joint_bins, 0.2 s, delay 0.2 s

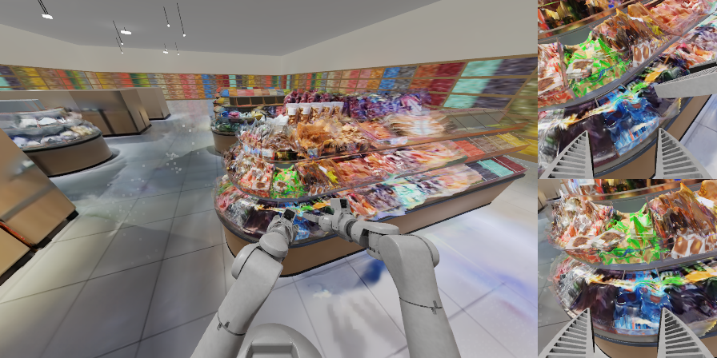R joints -63 -5 8 -140 11 -73 12, 557 -192 1021, 79 24 -57, 18 -97 -16, 83. L joints 59 0 41 -134 17 74 6, 512 -61 1024, 79 -25 -57, -42 -89 -20, 80. Base. Camera 53 25 1551, 84 -1 -54, 0 -100 1

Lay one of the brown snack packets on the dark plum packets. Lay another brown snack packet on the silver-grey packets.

128 128 128 128 128 128 128 175 128 128 128 128 128 128 128 169 136 128 128
